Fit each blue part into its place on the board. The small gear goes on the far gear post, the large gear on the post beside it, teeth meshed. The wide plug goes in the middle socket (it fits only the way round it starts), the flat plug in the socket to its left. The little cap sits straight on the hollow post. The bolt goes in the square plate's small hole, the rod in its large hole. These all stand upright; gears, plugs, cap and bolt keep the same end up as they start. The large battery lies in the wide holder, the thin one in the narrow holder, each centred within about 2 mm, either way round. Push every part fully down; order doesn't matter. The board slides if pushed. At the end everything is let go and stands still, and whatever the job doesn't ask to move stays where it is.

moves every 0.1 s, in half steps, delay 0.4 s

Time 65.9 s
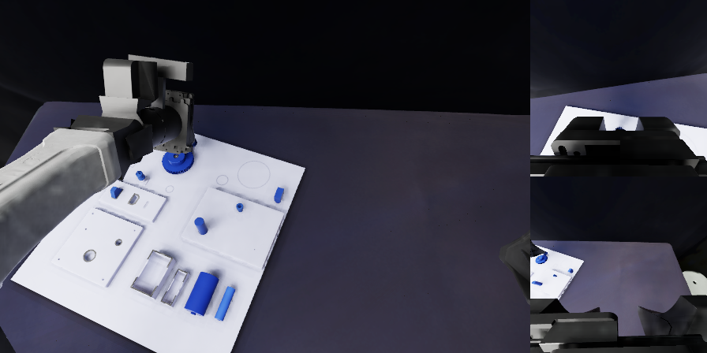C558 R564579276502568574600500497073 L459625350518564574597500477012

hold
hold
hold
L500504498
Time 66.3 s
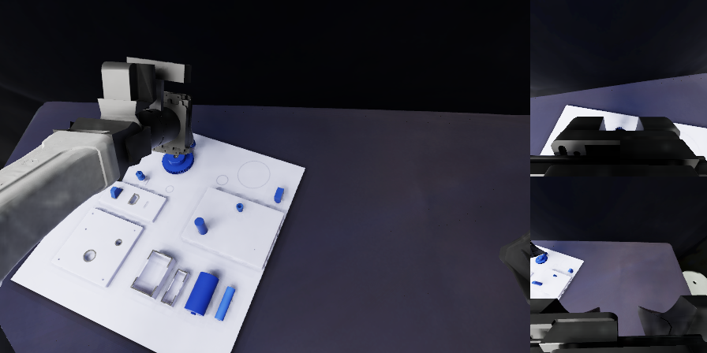C558 R564579276502568574600500497073 L459625350518564574597500477012

L502506498
L502508498
L502508500
L502510500
L502510502
L502510500
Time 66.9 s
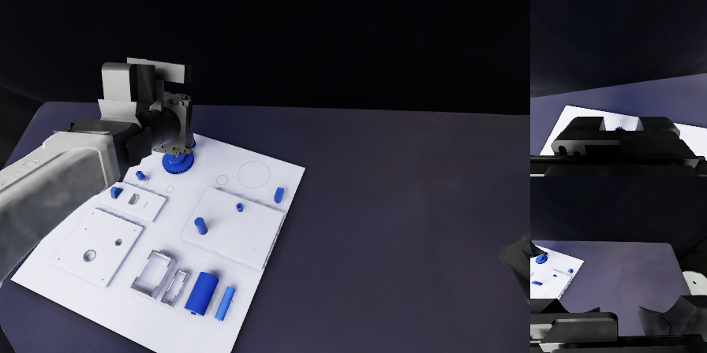C558 R564579276502568574600500497073 L459625350518564575597500477012

L502508500
L502506500
L502504500
L502504500
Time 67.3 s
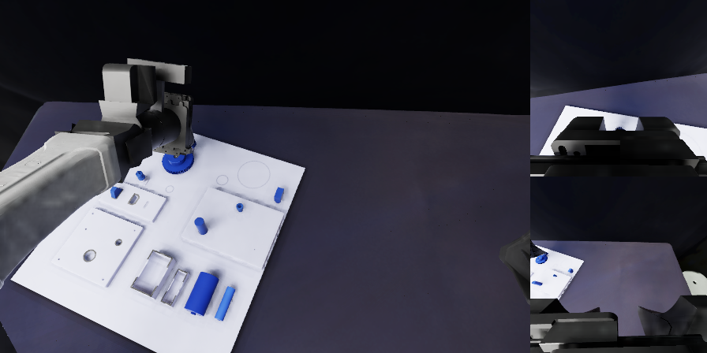C558 R564579276502568574600500497073 L459626350518564575597500477012

hold
hold
hold
hold
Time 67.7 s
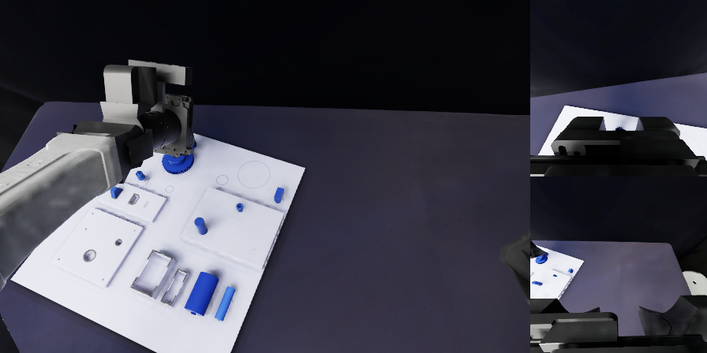C558 R564579276502568574600500497073 L459627350518564575597500477012

hold
hold
hold
hold
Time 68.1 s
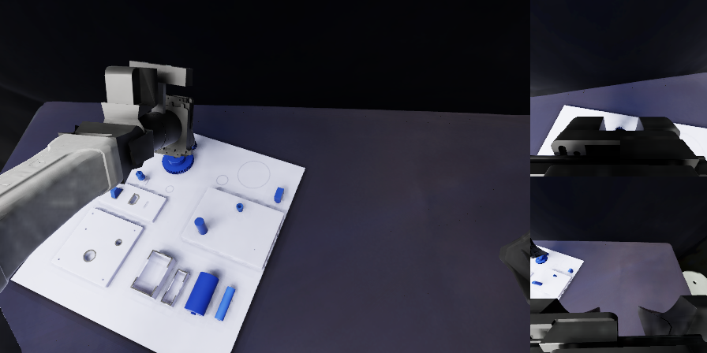C558 R564579276502568574600500497073 L459627350518564575597500477012

hold
L500502500490498503490
L498504500480498506490
L498510500480498506490
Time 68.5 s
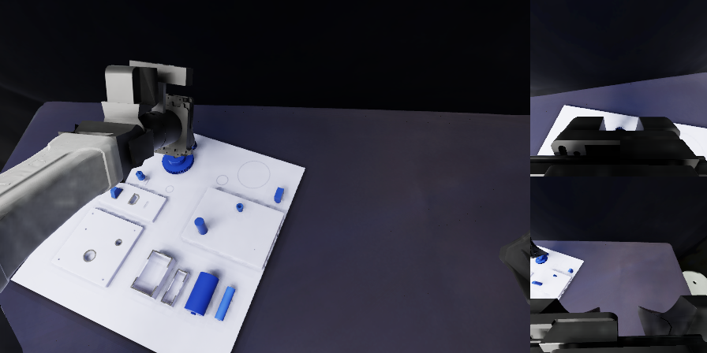C558 R564579276502568574600500497073 L459627350518565574597500477012

L498516496486498505490
L498520496494498502490
L500522496
L498524498
L498528498
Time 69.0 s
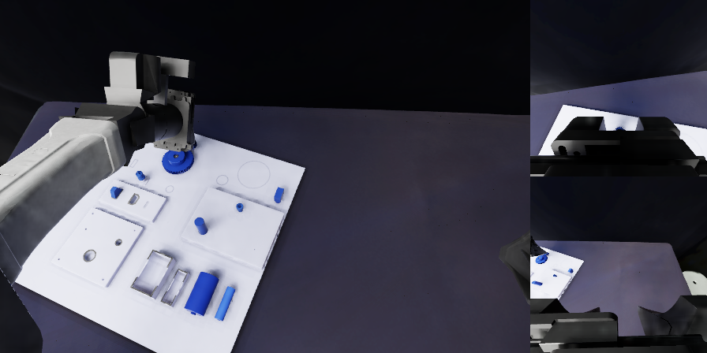C558 R564579276502568574600500497073 L458628351516571569597499477012

L498528498
L498526498
L498518498
L498510498
L498508498
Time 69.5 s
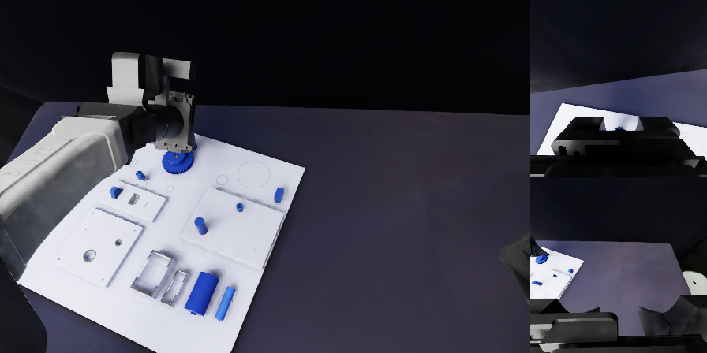C558 R564579276502568574600500497073 L458629351516572568597499477012

L498508498
L498508498
L498508498
L498508498
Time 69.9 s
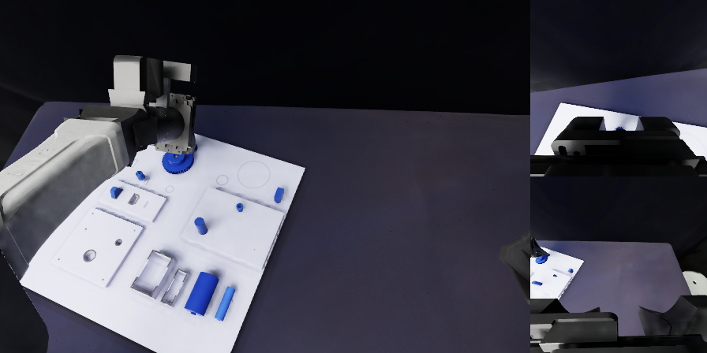C558 R564579276502568574600500497073 L459630351516571568597499477012

L498506498
L498506498
L498506498
L498506498
L500506496
L500506496
L500502498
L500498498
L500498498500500500514
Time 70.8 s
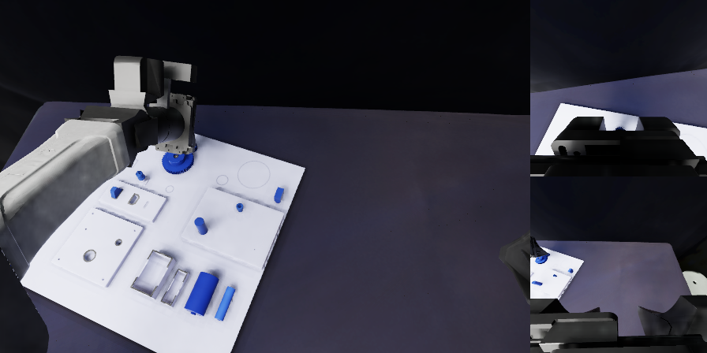C558 R564579276502568574600500497073 L458630351516571569597500478012

L500498498500500500514
L500498498500500500513
L502490504
L502488504
L504488504
L504490504
L502490504
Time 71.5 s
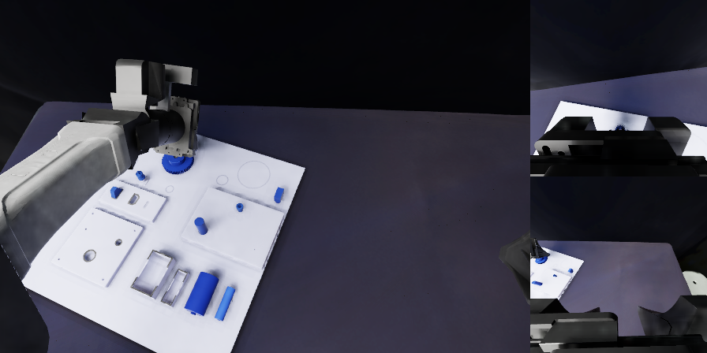C558 R564579276502568574600500497073 L458631350515572568598501478026

L502462506506502498500
L503434510512502497500
L503400510518502497500
L507366511526502496500
L537362487520504498500
L567372464514506499500
L597418434498508500500
L617470412484510501500
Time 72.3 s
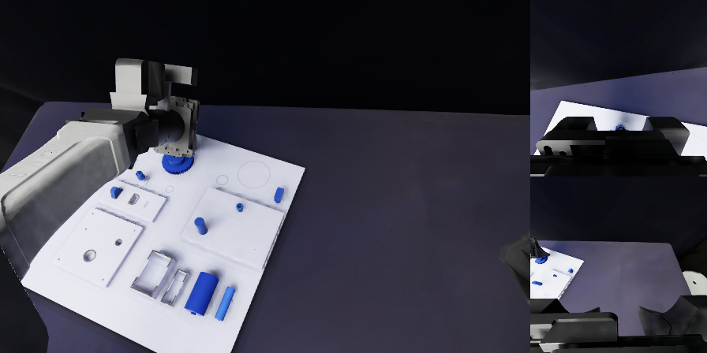C558 R564579276502568574600500497073 L458629350515571568598501478026

L616504398474508504500
L606518393470504506500
L594506396472502506500
L590490402476500506500
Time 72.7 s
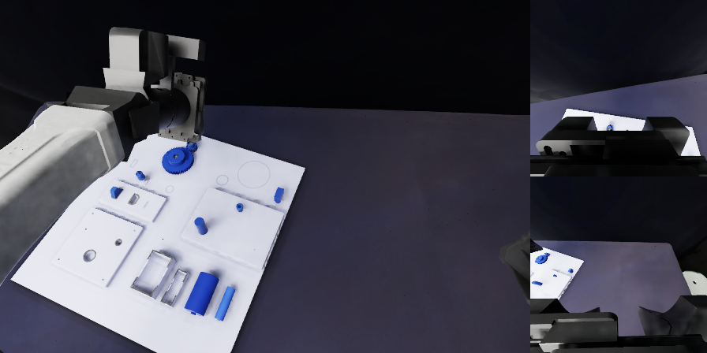C558 R564579276502568574600500497073 L468614346518568571597502474026

L585484411478500504500
L582478419480500504500
L556484449488498503500
L528504474492494503500
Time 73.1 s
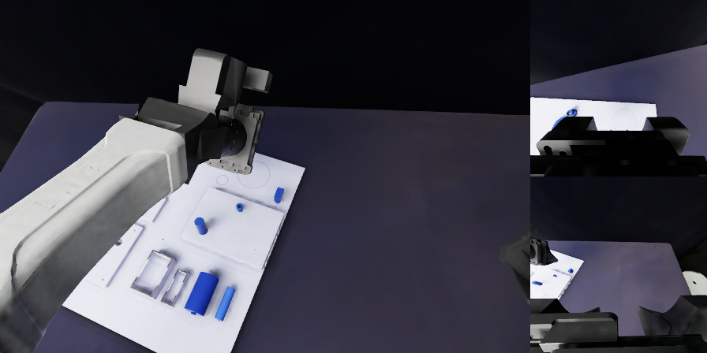C558 R564579276502568574600500497073 L490621328520581556594500466026

L503522488492492503500
L492526497494492504500
L492520503496494502500
L494510504
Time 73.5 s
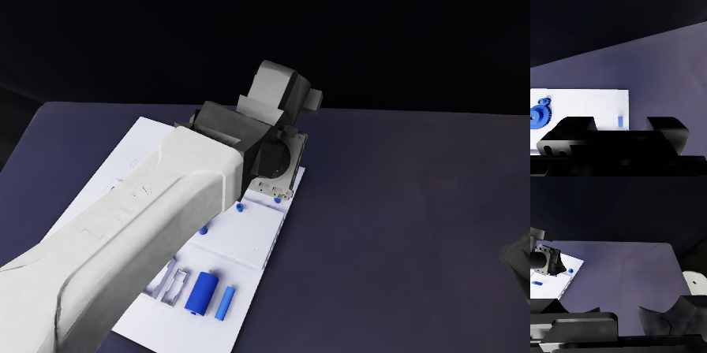C558 R564579276502568574600500497073 L502619317520585548593499462026

L496504504
L497502506
L497502506
L497502506
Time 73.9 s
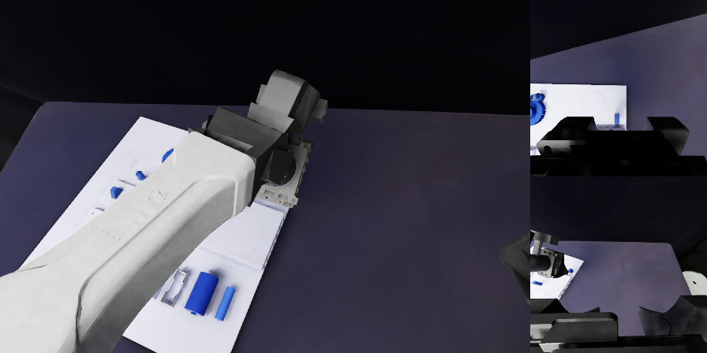C558 R564579276502568574600500497073 L502622315518587546593500464026

L497502506
L497500506
L498498506
L500496504
L502496504
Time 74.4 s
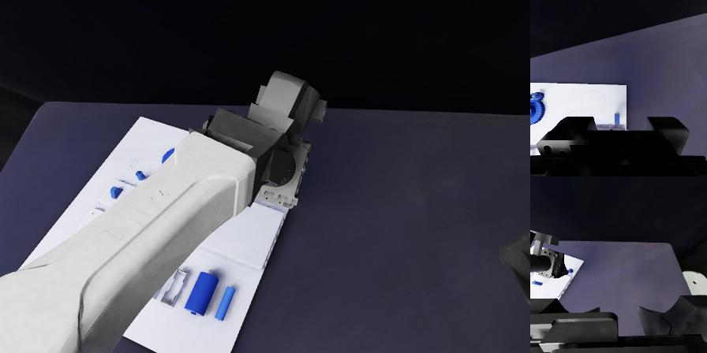C558 R564579276502568574600500497073 L502623315518587546594500465026

L502496504
L502494504
L502496504
L502496502
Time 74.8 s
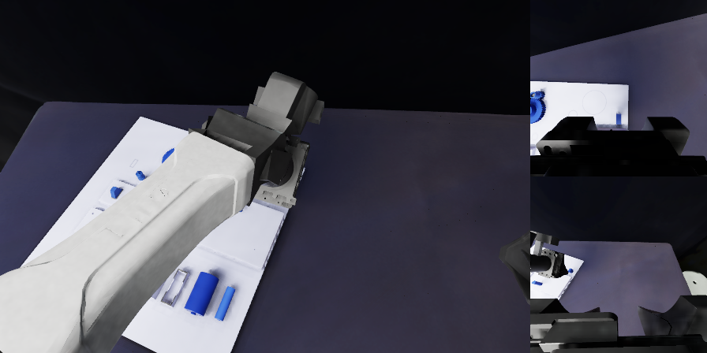C558 R564579276502568574600500497073 L501623316517587546594500466026

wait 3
L503506510
L506512520504500500500
L505512518
L503518518
L503518518
L504516520
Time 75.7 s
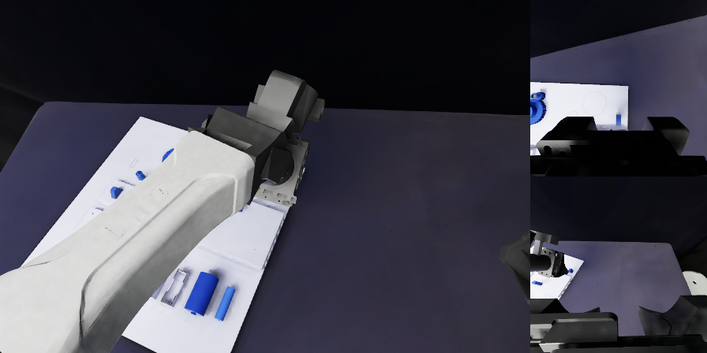C558 R564579276502568574600500497073 L501623317517587547594500466026

L501512516
L501512510
L499512508
L500516506500500500500
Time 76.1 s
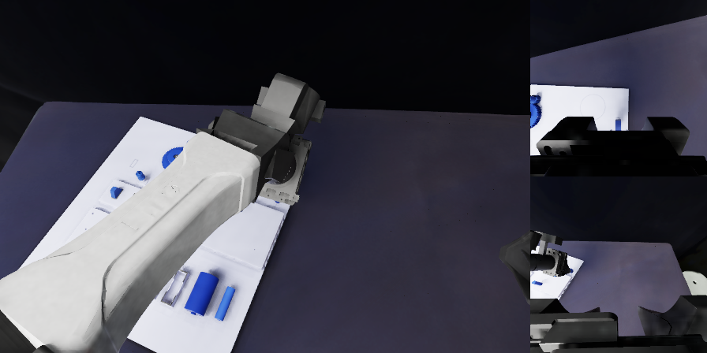C558 R564579276502568574600500497073 L502626319517587547594500466026

L498520502
L496520500
L498516500
L498508500
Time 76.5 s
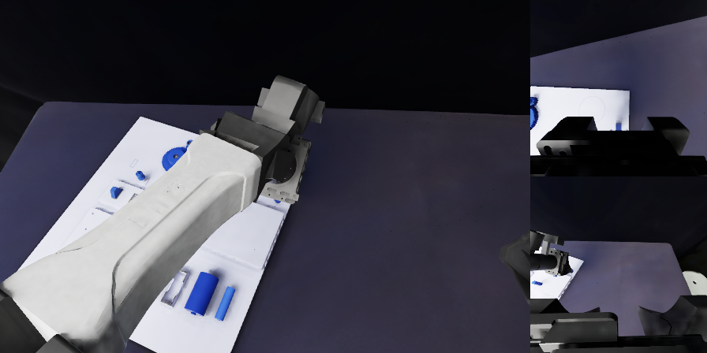C558 R564579276502568574600500497073 L503627320517586548594500466026

L498506500
L498506500
L498506500
L498506500
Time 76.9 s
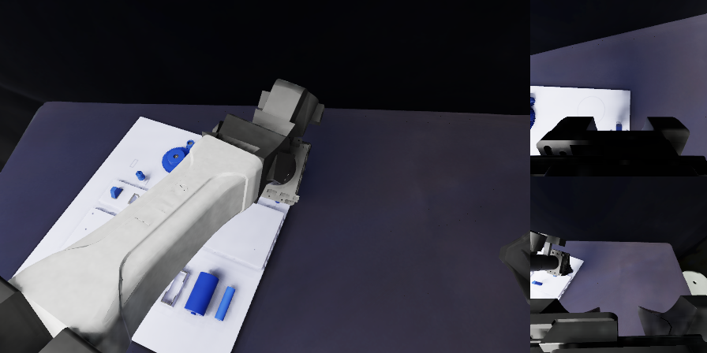C558 R564579276502568574600500497073 L502629320517587547594500466026

L498506500
L498506498
L500506498
L500506496
L500506496
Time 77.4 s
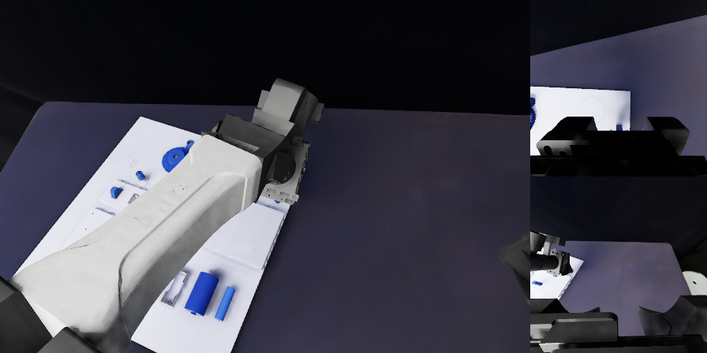C558 R564579276502568574600500497073 L502629320517586547594500467026

L500504498
L500504496
hold
hold
hold
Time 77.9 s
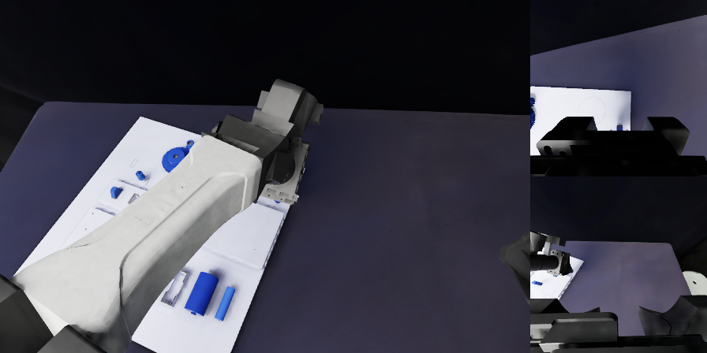C558 R564579276502568574600500497073 L502629320517587547594500467026

hold
hold
hold
hold
hold
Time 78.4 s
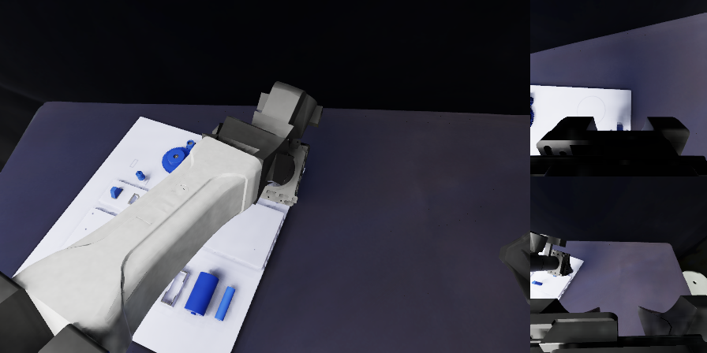C558 R564579276502568574600500497073 L502630320517587547594500467026

hold
hold
hold
L502498500500500500482
L502498500500500500482
L502496500500500500494
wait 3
L502466504506500498490
L503434508512500495490
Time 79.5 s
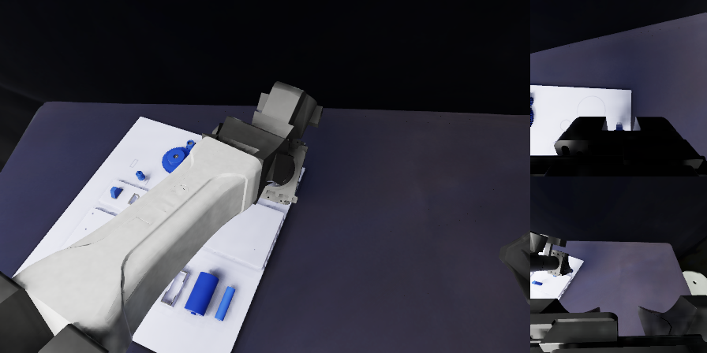C558 R564579276502568574600500497073 L502630320517587547594500467010

L503394510519500490491
L503354512527500486491
L467348511527502486491
L426364508521502486491
L382424504507504493491
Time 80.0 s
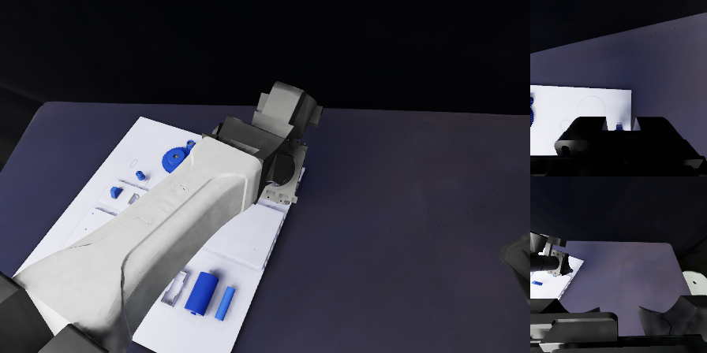C558 R564579276502568574600500497073 L502630320517587547594500467009

L352478504496504498491
L345512499488506501491
L355518490484510501491
L366502485488514499491
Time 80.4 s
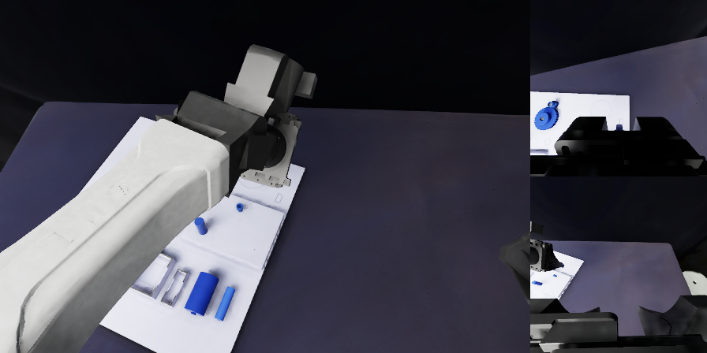C558 R564579276502568574600500497073 L495610321523580555594497466009

L372488484490516499491
L370484481490516499491
L366480479490516499491
L380482484490516497491
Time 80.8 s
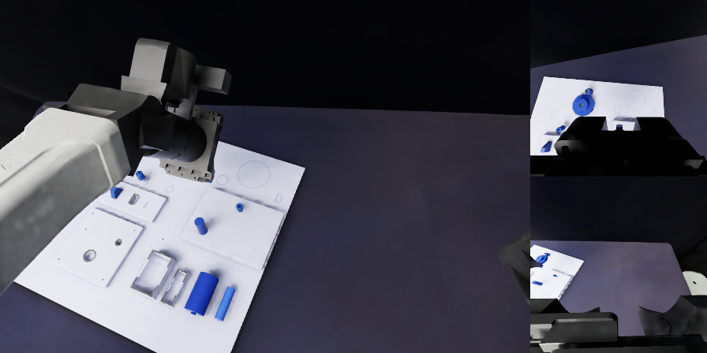C558 R564579276502568574600500497073 L470616323519585549595496469009

L395488491492516497491
L437520489488514497491
L472552480482512497491
L500564478478512496491
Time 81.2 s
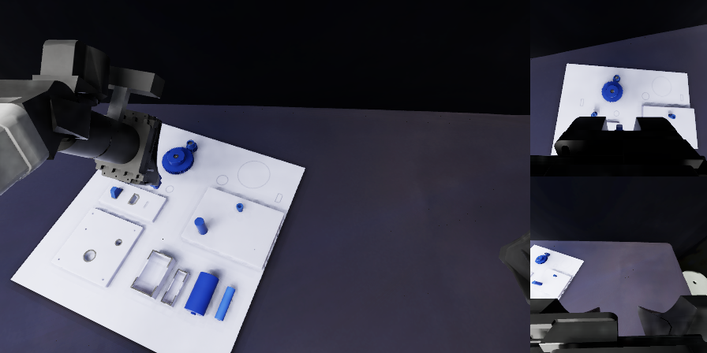C558 R564579276502568574600500497073 L443616321521588542594493467009

L513556483482510495491
L509534491490506497491
L508514497496504498491
L508500503
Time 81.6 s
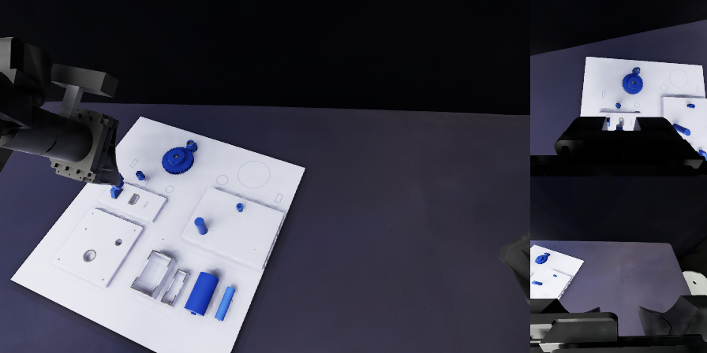C558 R564579276502568574600500497073 L433621320523591535593490465009

L508500503
L508498503
L508498503
L508498503
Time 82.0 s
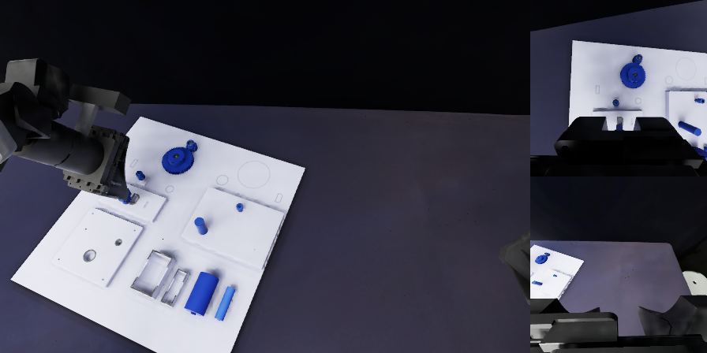C558 R564579276502568574600500497073 L434626319524592530592487464009

L508498503
L506498502
L506498502
hold
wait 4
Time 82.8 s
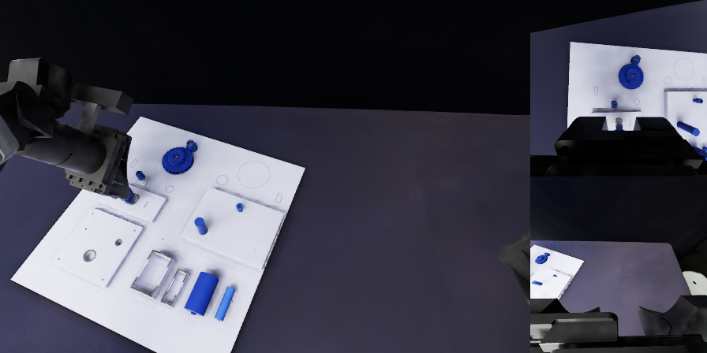C558 R564579276502568574600500497073 L435626319525592530592487463009

L500504500
L500506500500500498491
L500508500
L500510500
L498512500
L498514500
L498516500
L498518498
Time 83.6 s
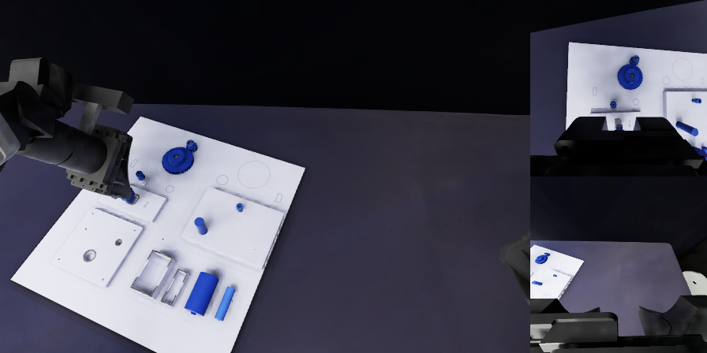C558 R564579276502568574600500497073 L435626319526592530592486463009

L498518498
L498518496
L498514498
L498514496
L498514496
